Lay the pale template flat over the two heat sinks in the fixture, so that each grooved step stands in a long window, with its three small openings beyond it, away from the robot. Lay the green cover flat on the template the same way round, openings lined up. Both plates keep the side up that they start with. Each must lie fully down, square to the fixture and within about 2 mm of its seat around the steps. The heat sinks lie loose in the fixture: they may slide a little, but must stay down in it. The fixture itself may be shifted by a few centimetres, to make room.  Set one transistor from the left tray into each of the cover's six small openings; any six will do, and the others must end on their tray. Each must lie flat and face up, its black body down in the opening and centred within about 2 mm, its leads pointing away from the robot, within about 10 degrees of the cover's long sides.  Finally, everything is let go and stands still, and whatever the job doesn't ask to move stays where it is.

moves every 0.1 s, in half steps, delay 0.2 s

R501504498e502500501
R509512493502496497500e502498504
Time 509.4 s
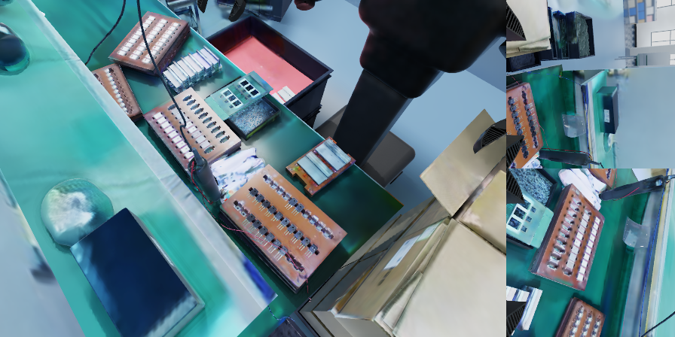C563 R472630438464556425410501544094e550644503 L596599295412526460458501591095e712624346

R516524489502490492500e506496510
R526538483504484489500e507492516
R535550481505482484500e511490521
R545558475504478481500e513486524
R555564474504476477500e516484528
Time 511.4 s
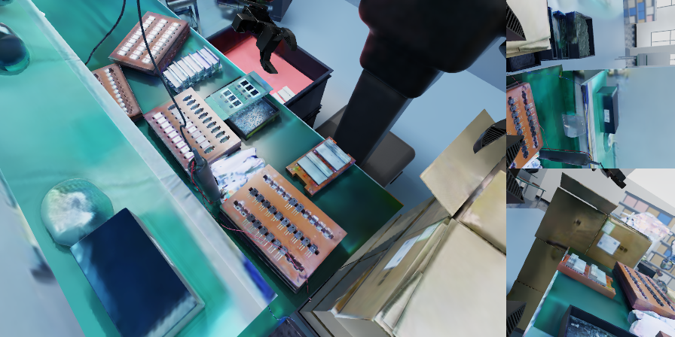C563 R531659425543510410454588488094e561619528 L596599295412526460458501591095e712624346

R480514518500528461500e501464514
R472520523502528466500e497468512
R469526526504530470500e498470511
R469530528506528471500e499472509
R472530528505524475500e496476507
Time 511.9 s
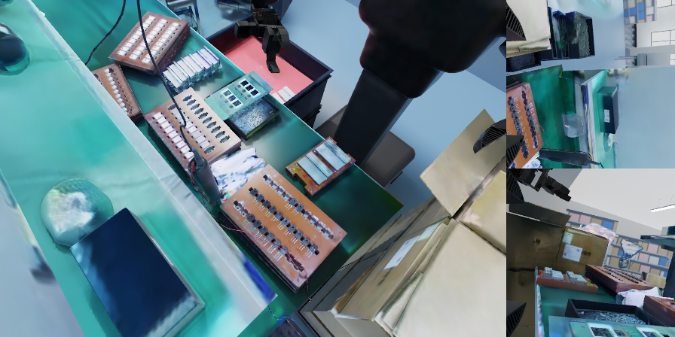C563 R525661429519497402483598494094e561611532 L596599295412526460458501591095e712624346

R473528526507522481500e497480505
R477526523506518485500e498484503
R484520519504512489500e496490502
R491514511504506493500e497494501
R497508505e500498500
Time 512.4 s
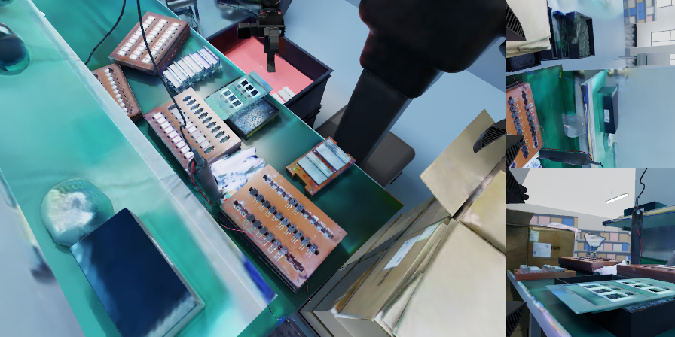C563 R519667434501499400499600499094e561606533 L596599295412526460458501591095e712624346

hold
hold
hold
hold
R498512499500502500460
R497524498500502500460
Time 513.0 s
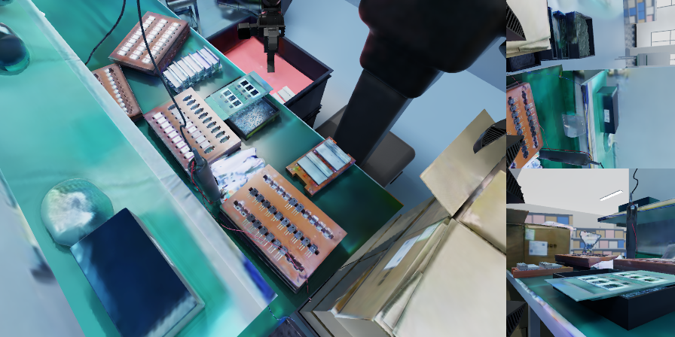C563 R518668435500501400500600501094e560606533 L596599295412526460458501591095e712624346

R498530496500502500460
R496528495499502502460
R498528496499502502460
R498528496500502500461
R498520496498502499473
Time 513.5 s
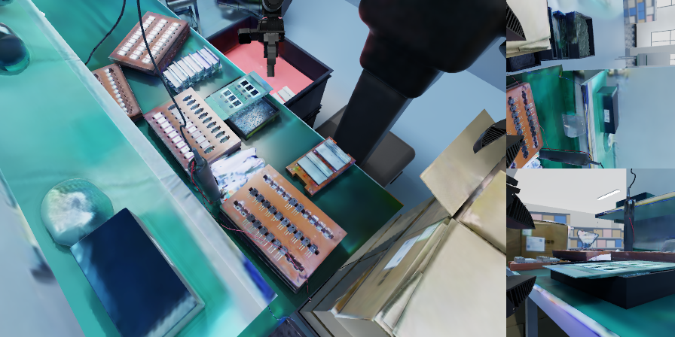C563 R518674435498501400500600501038e559610532 L596599295412526460458501591095e712624346

R494514494500502500487
R491512492500500500495
R486508489
R483502485
R487500487
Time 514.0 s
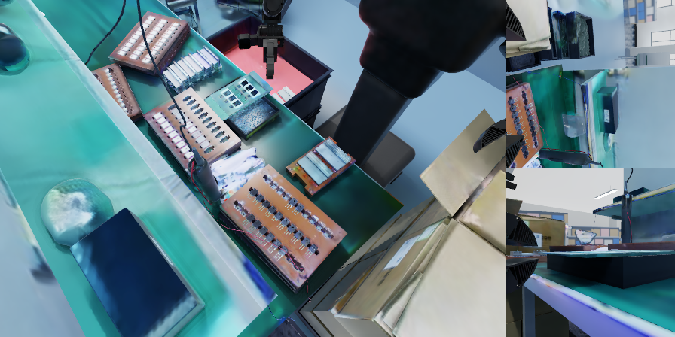C563 R516678433498501400500600501013e557613530 L596599295412526460458501591095e712624346

R488500488
R487500490
R491500492
R492500493
R494500494
